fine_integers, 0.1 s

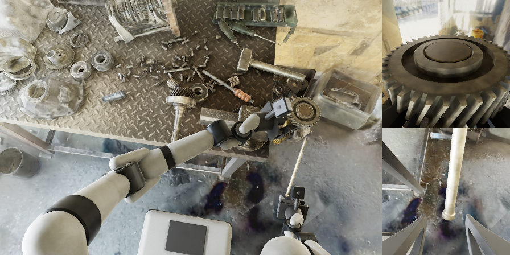R 298 -374 -133, 65 2 -76, 5 -100 1, 44. L 481 -283 228, 30 -94 -14, -95 -31 2, 52. Camera 124 -19 1000, 34 5 -94, 15 -99 0
29849,-37421,-13328,-29361,-828,-10965,4353,48091,-28297,22790,15624,-11120,13316,5191

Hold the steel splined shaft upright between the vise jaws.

29600,-37404,-13465,-29376,-855,-10905,4498,48072,-30173,25771,14582,-10906,13624,1132
